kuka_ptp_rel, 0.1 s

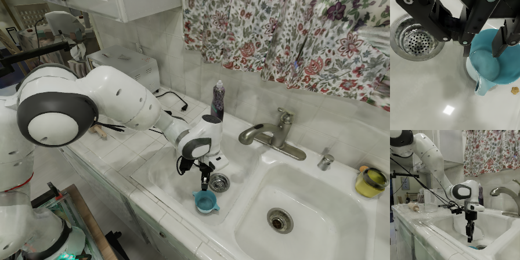R joints -14 29 -6 -115 -8 137 40, 532 -214 -93, -16 -11 -98, -78 -59 19, 34. Camera 187 -490 687, 51 50 -70, 70 -72 0

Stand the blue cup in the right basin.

; hold
